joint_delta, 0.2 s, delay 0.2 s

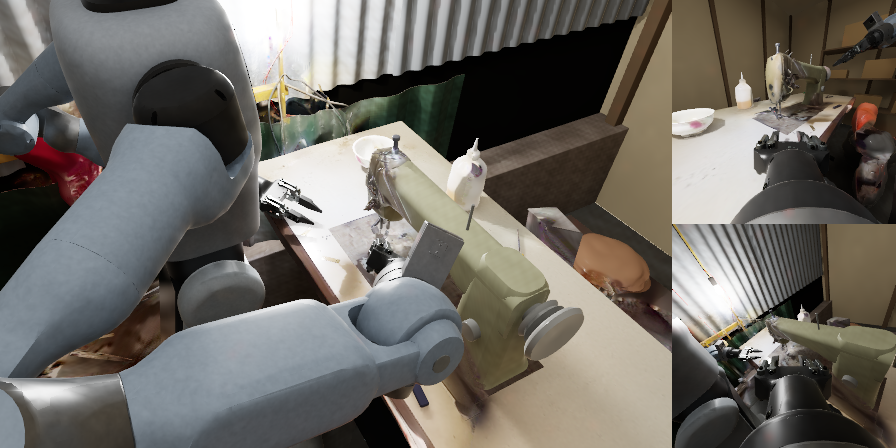R joints -140 43 92 132 60 -22 -50, 252 -240 217, 46 73 -51, 69 -65 -32, 45. L joints 109 -70 -35 -115 -8 -15 42, 251 87 28, 63 -74 -26, -76 -65 0, 41. Camera -67 -675 754, 32 66 -67, 90 -44 0

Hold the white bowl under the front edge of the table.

R535338322542565523641499 L500500500500500500500459
